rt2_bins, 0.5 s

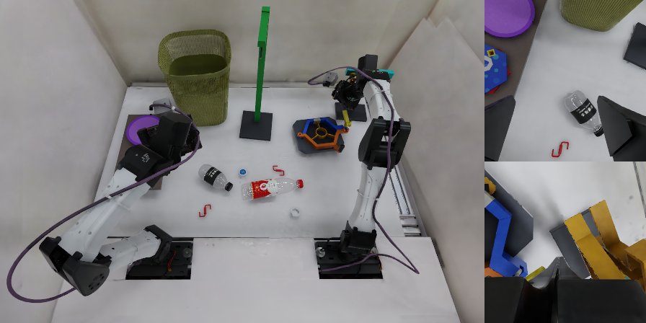R 550 -365 106, 46 23 -86, 82 -49 31, 0. L 271 236 263, 83 18 -53, 29 -95 12, 90. Camera -190 44 943, 50 -1 -87, -1 -100 0

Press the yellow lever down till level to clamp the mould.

0 128 127 128 128 128 128 255 128 128 128 128 128 128 0
